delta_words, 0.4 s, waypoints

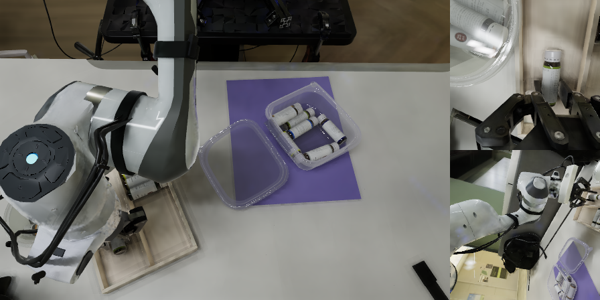R -199 596 122, -9 100 0, 90 8 43, 32. Camera 617, 1 89 46, 100 -1 0

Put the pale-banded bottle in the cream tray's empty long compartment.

R right 23 up 86 away 10 cw 8 close 1
